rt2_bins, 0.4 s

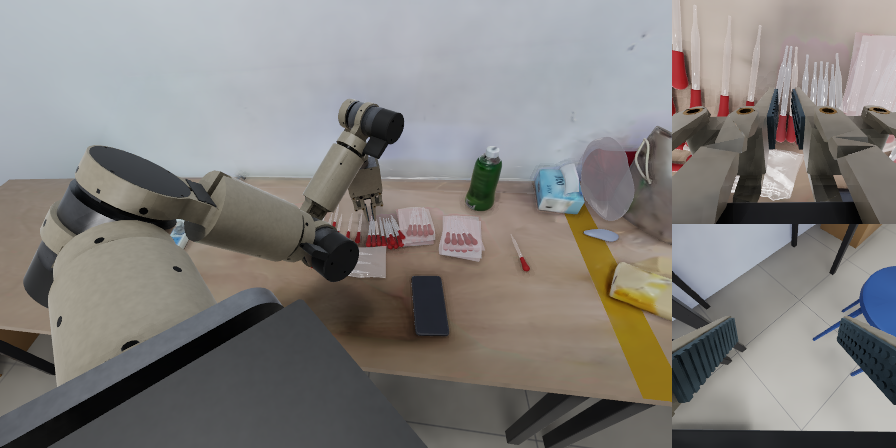R 553 -425 -36, 67 0 -74, -2 -100 -1, 76. L 528 525 58, 8 1 -100, 82 -57 6, 11. Base. Head 52 52. Camera 147 45 684, 34 60 -72, 78 -61 -15

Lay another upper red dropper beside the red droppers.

0 128 128 128 128 128 128 0 153 82 126 118 129 152 214 128 128 128 128 128
